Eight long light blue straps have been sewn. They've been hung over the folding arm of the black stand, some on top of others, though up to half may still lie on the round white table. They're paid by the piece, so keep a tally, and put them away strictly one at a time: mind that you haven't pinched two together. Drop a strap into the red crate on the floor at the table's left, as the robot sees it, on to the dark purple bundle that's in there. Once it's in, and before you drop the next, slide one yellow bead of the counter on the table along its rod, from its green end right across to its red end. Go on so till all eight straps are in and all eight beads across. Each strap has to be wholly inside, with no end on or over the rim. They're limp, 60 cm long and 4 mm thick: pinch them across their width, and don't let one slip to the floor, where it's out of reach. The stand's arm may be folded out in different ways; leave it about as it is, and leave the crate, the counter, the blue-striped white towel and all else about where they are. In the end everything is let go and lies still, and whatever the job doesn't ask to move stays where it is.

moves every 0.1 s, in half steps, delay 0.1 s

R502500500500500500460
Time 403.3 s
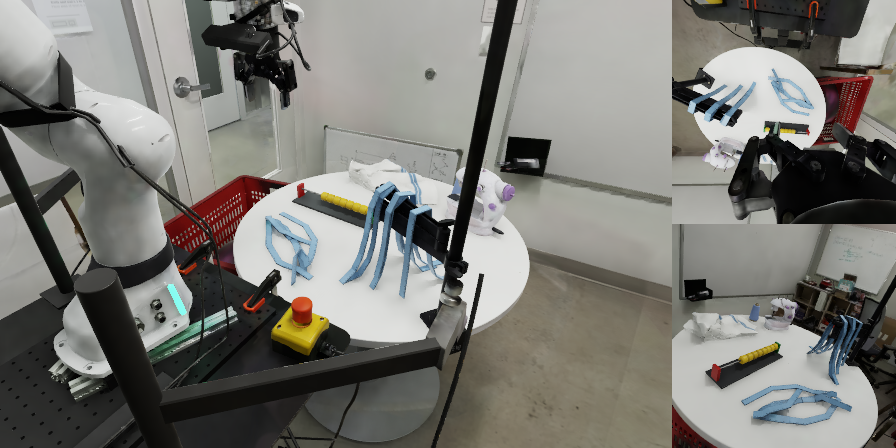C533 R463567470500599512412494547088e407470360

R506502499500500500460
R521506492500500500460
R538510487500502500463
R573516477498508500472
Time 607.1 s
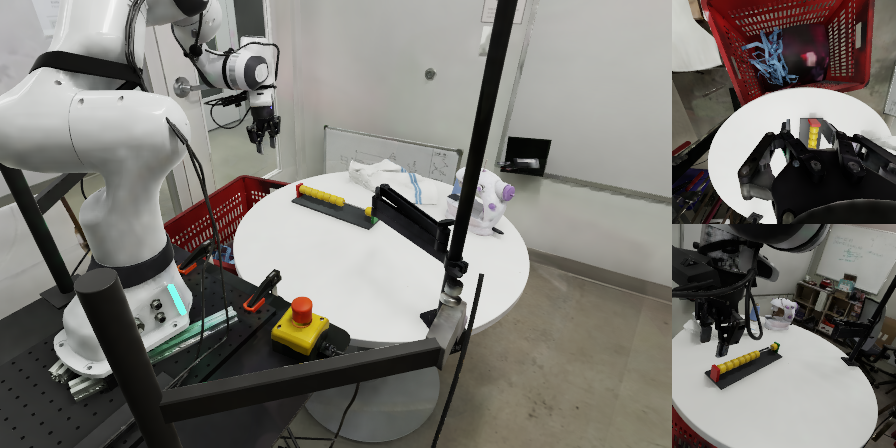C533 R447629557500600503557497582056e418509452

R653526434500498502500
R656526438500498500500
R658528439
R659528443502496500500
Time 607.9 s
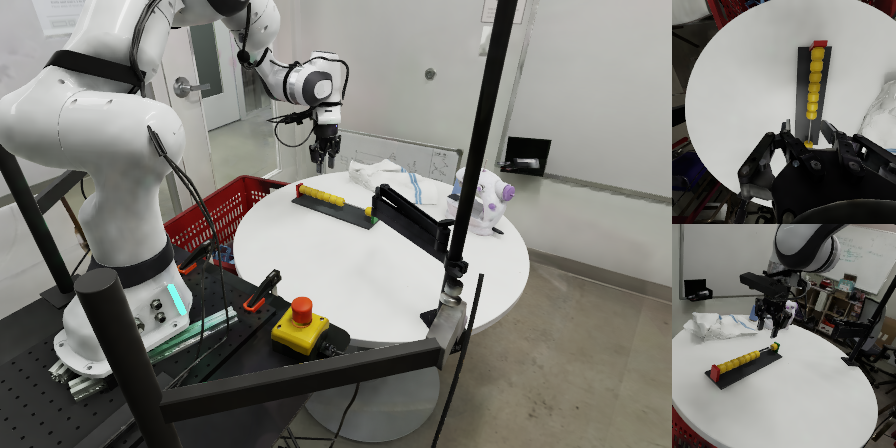C533 R496635532499600498557502582056e439509449

R660570465506496497500
R654594473506496497500
R618620489506496497500
R587636507506496497500
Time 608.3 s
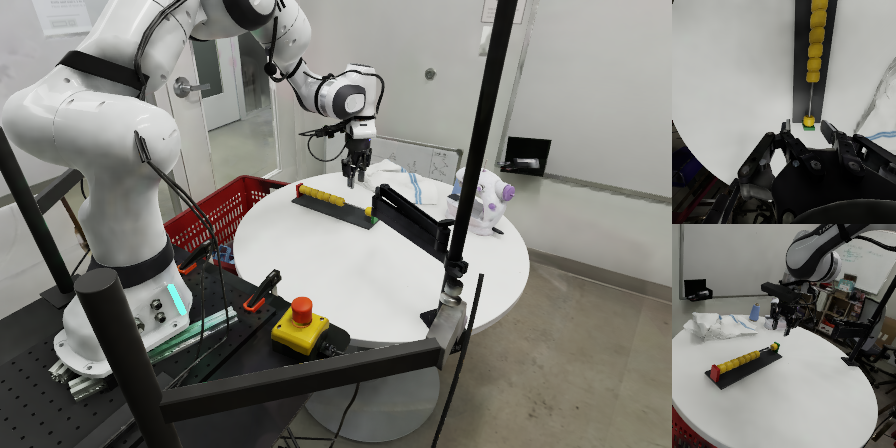C533 R519643520499600497558503582056e450515448

R553630523508496497500
R533614535508496497500
R521586539508496497500
R519564537508496497500
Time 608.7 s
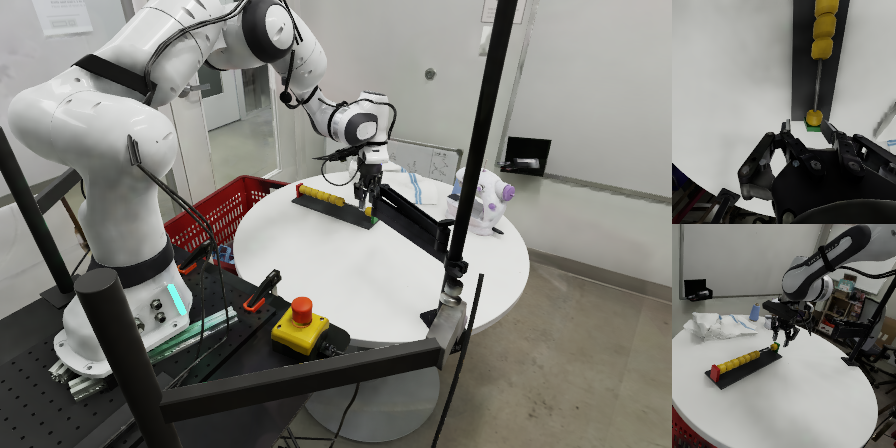C533 R526659517498600496557504582056e457528449

R518544533508496497500
R515536528508498497500
R514530524508498499500
R512526522508498499500
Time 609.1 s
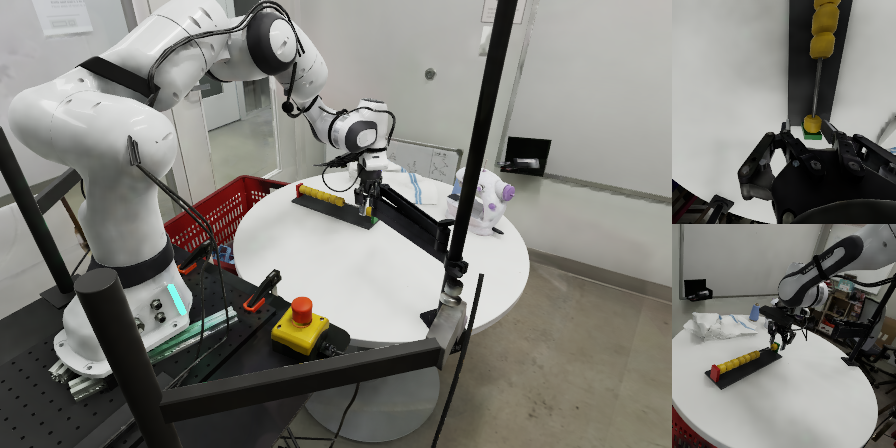C533 R527664519499600497557503582056e458533450

R512524520508498499500
R512522520508498499500
R512520520506498499500
R511518516
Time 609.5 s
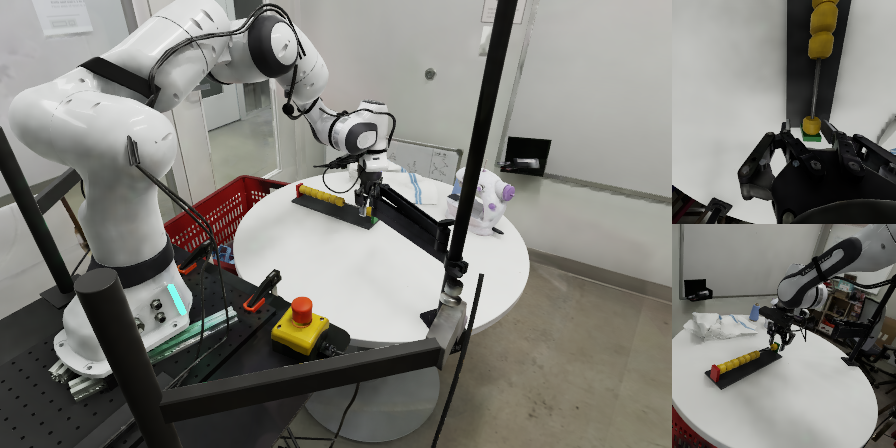C533 R527665520499600498557502582056e458534450

R508512513
R506506509
R503500506
hold
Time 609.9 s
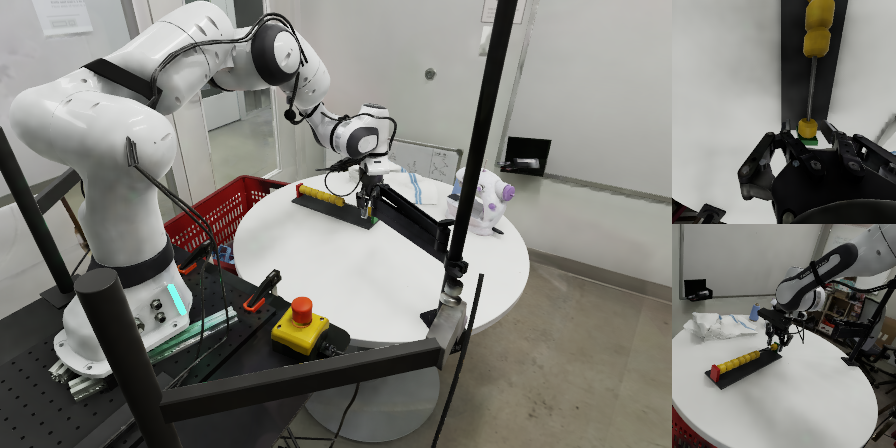C533 R528667522500600500556500583056e459537450

R498496498
R497496496
R497498494
R497498494
R497498494
R497498494
R497498494
R497498494
R497498494
R497498496
R497498496
R497498496
R497496496
R498496498
R498496498
R498496498
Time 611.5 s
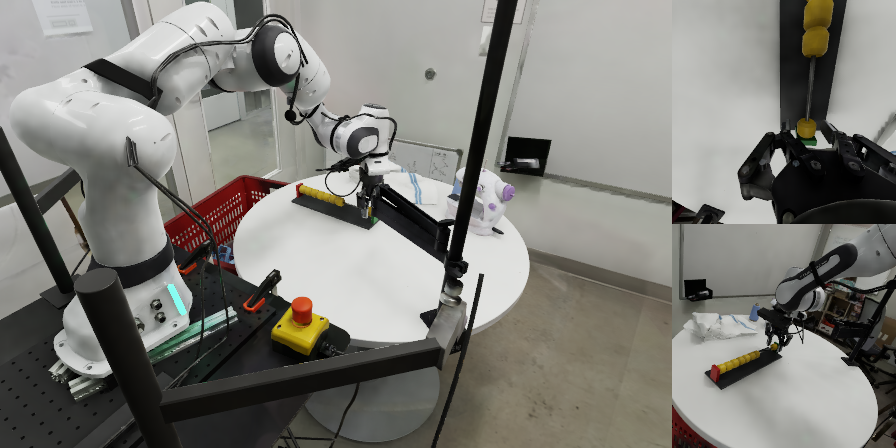C533 R528667522500600500556500583056e459538450

R498496498500500500460
R498496498500500500460
R498498498500500500460
R498500500500500500460
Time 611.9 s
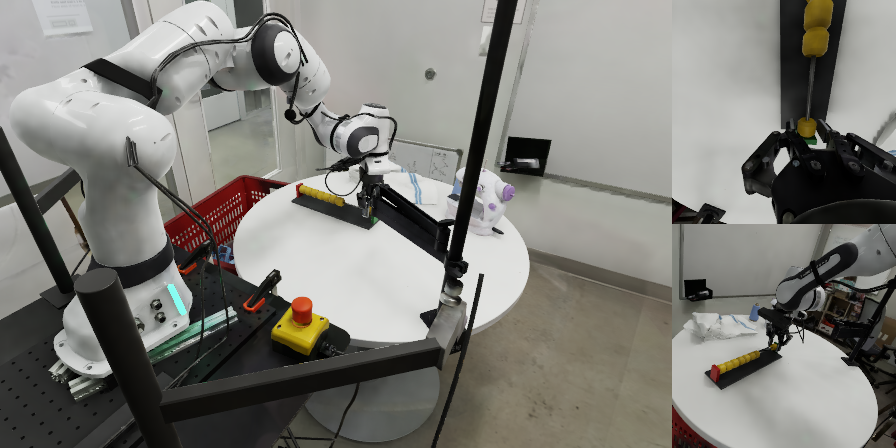C533 R528667522500600500556500583038e459537450

R498500500500500500467
R498502500500500500470
R487502506500500500470
R478502514500502500470
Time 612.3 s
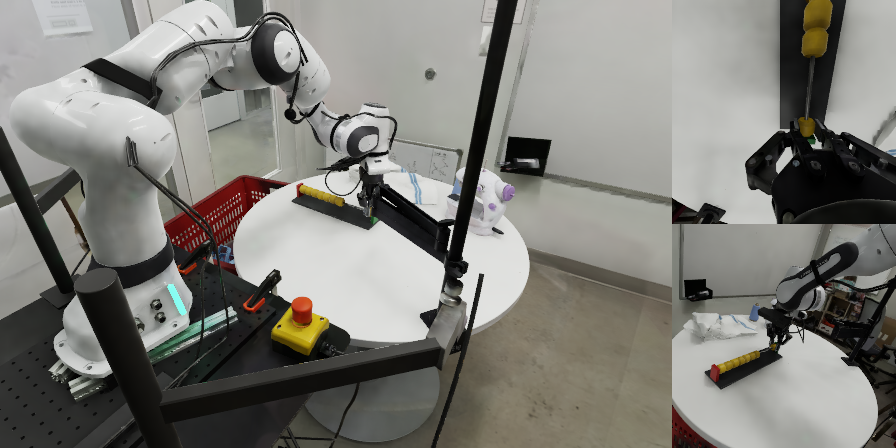C533 R528666522500600500556500583030e459537450

R456502528
R440502539
R427502547
R422502550
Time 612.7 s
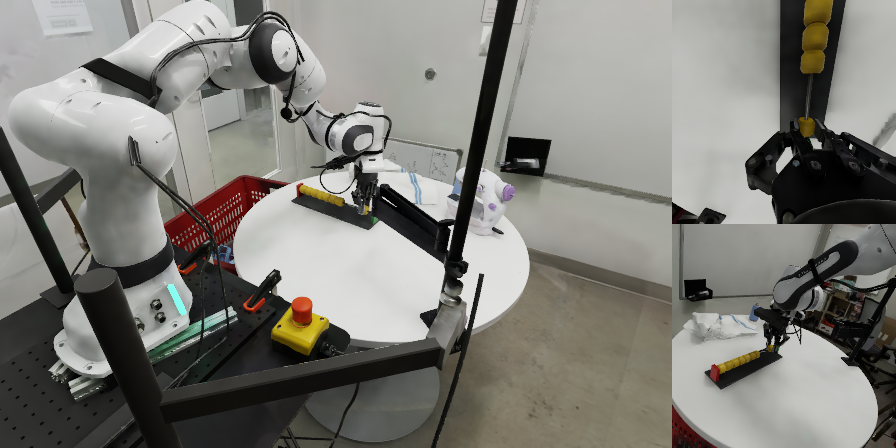C533 R523666526499600500556500583030e457537452

R431502545
R440502537
R460502525
R472502515
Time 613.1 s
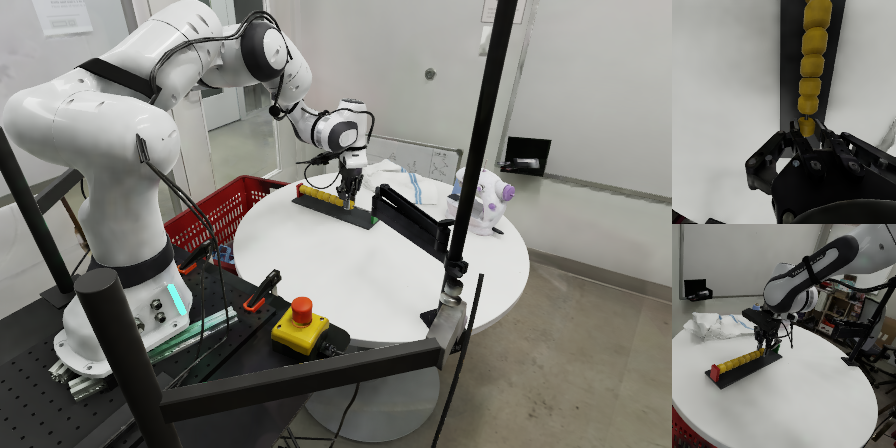C533 R512666533499600501556500583030e451537454

R487502506
R494502501
R494502501
R494502501
R494502501
R494502501
R494502501
R494502501
R494500501498502498540
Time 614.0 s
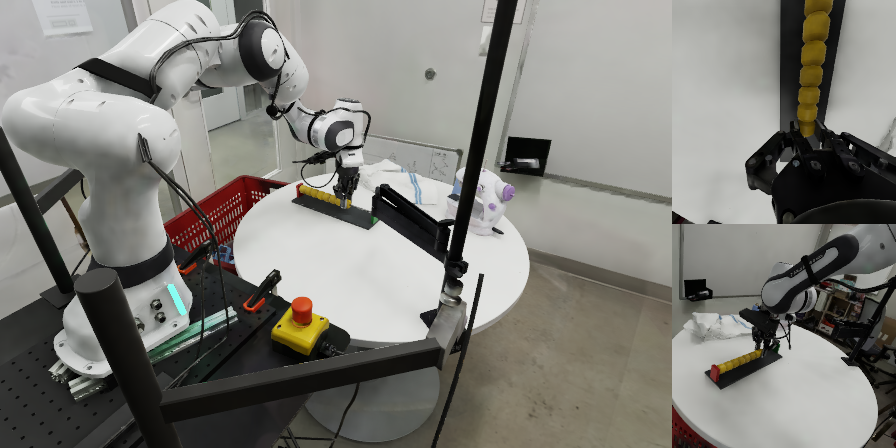C533 R510666535499600501556500583030e450537455

R494498501498502498540
R494480501498502498540
R496462501498502498531
R498428500498502498522
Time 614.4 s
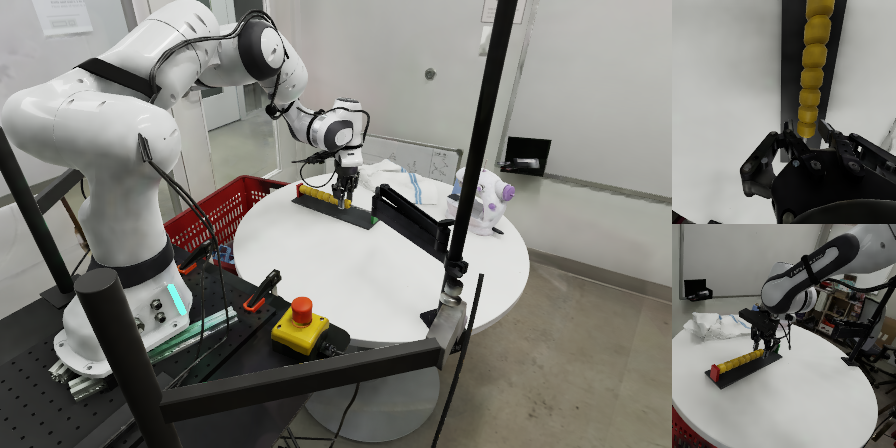C533 R509666535499600501556500583052e450535455

R502402498498502498513
R493370495
R482350493
R460344491495502497500
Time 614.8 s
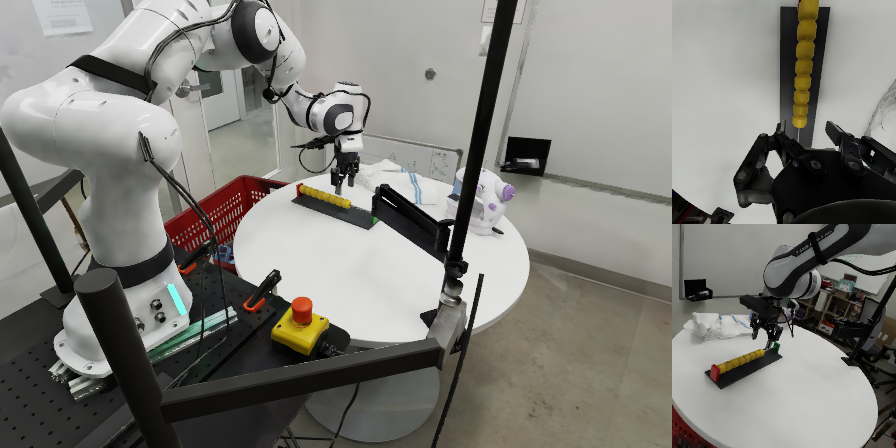C533 R508652537498600502556500583070e448526453

R443346490495502495500
R423358489495504495500
R411368489495506495500
R405374489495506493500
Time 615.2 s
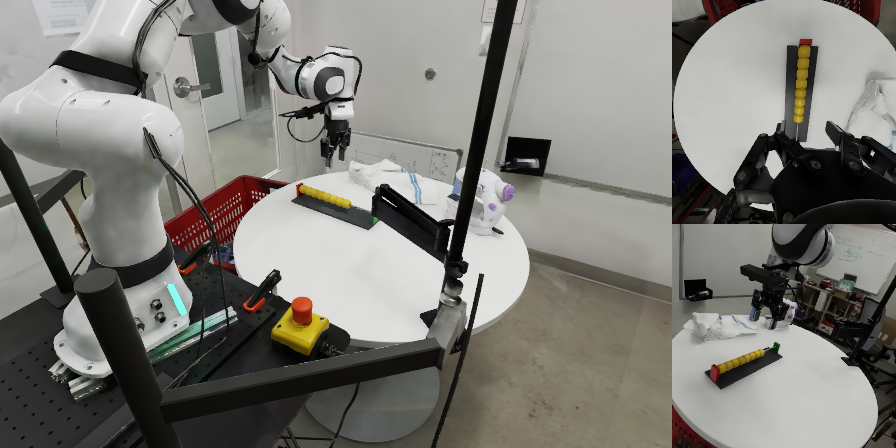C533 R499629538497600502555500584070e441510449

R405378490495506493500
R421394490495506493500
R439412490497506492500
R468440491497506492500
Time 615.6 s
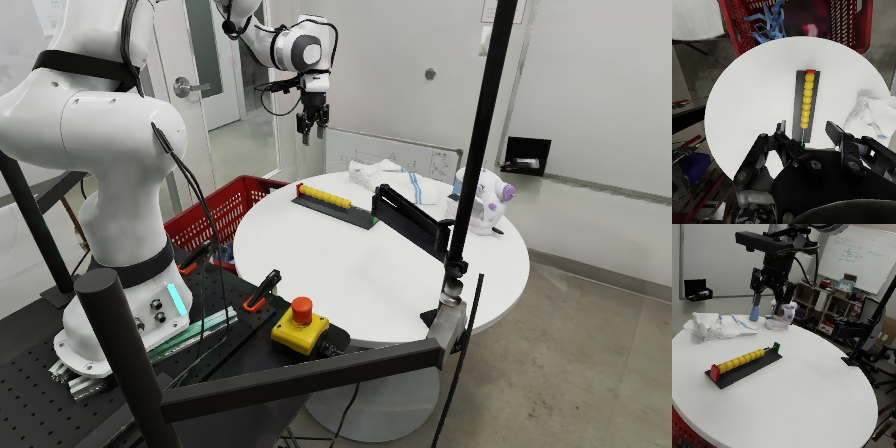C533 R484614539497600501554501584070e433498443

R490460492497506492500
R507480495499506492500
R516490497499508492500
R520494500499508492500
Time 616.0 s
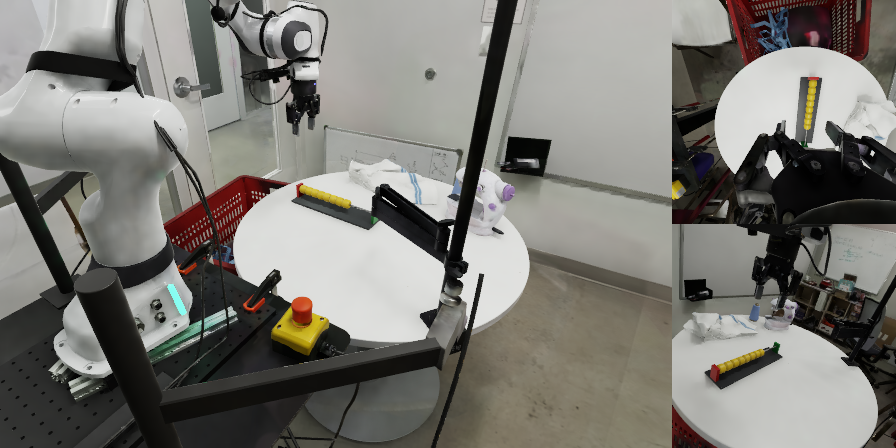C533 R477606538496600501554501584070e429493439

R519494505499506492500
R519492507499506492500
R520492509499506492500
R516492509501504492500
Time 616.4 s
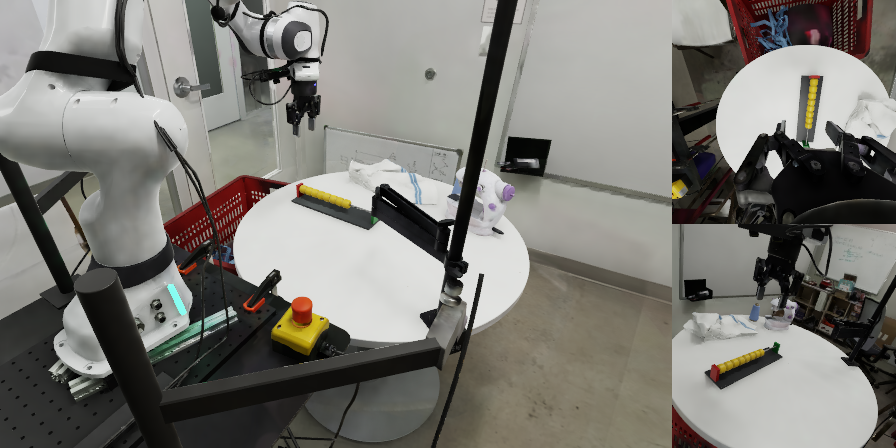C533 R477606537497600500555502583070e429492439

R512494510501502494500
R508496511
R506498511
R506502509
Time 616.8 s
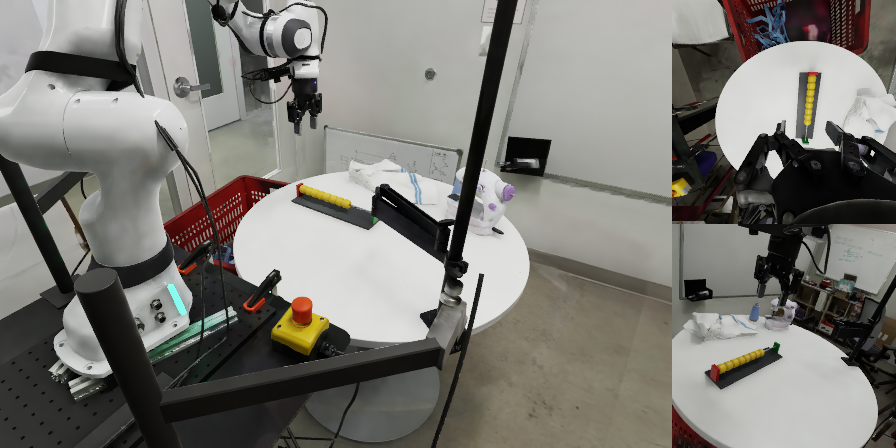C533 R479605537499600500557500582070e429492439

R505504505
R503506504
R503506504
R503506504
R503506504
R503504504
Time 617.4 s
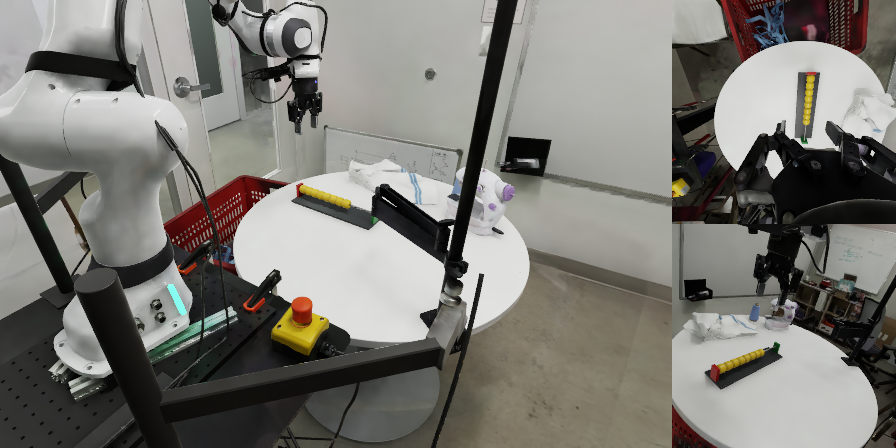C533 R479605538500600500557500582070e429492439

R500502502
hold
hold
hold
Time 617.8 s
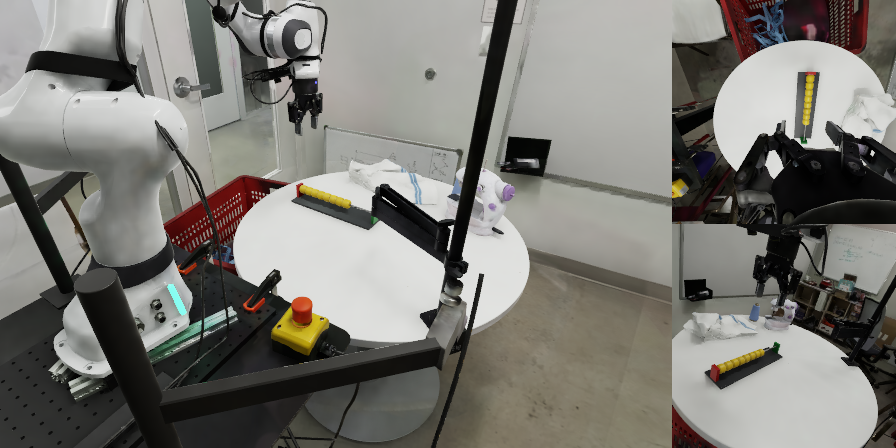C533 R479605538500600500557500583070e429493439

hold
hold
hold
hold
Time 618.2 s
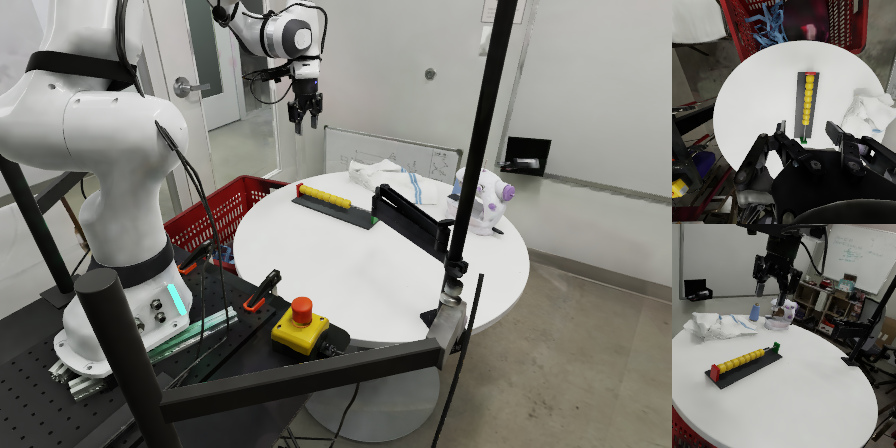C533 R479605538500600500556500583070e429493439

hold
hold
hold
hold
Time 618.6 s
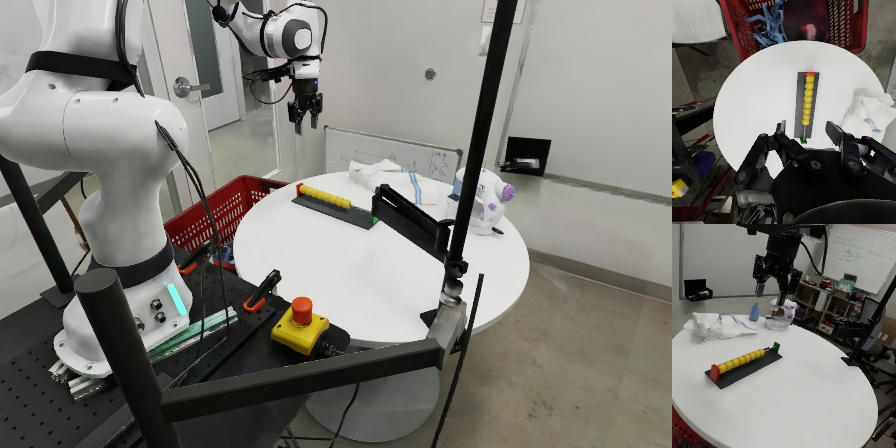C533 R479605538500600500556500583070e429493439

hold
hold
hold
hold
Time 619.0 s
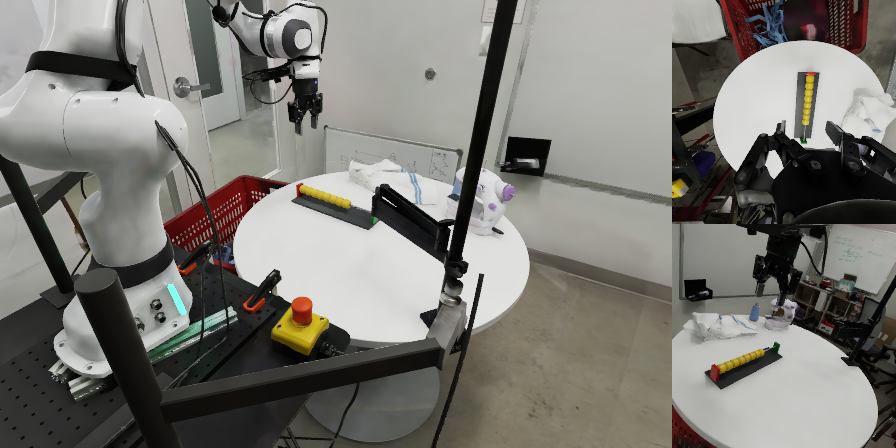C533 R479605538500600500556500583070e429493439

done
